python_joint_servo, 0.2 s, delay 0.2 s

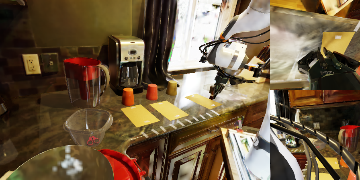R joints -4 3 -65 -149 30 156 -61, 162 -429 19, 17 -5 -98, 58 81 7, 18. Camera 326 593 416, 31 -87 -37, -94 -35 4
arm.servo_j([-0.075, 0.053, -1.136, -2.608, 0.527, 2.715, -1.063])
arm.gripper.move(0.018)

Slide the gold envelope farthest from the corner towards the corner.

arm.servo_j([-0.084, 0.110, -1.098, -2.600, 0.654, 2.718, -1.142])
